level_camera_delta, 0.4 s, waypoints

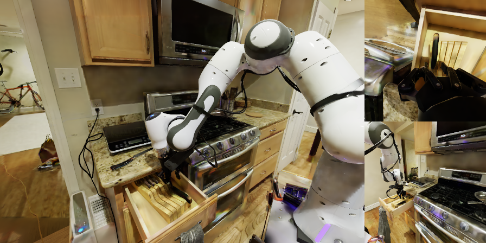R -34 501 588, 24 97 7, -66 22 -72, 46. Camera 450, 0 32 95, 100 -1 0

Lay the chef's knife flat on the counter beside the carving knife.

R499540498500502502499
